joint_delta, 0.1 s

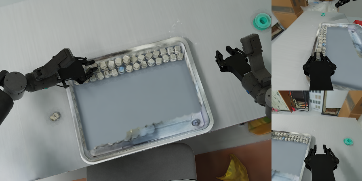R joints 45 80 -83 -113 76 2 -17, 449 -274 151, 77 27 -57, 33 -94 -1, 29. L joints -47 51 86 -69 -53 -17 -37, 461 137 71, 32 -83 -47, -93 -36 -1, 18. Camera 127 22 1134, 22 -2 -98, -8 -100 0

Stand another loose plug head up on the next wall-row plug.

R500500500500500500500499 L503489502512503496501482
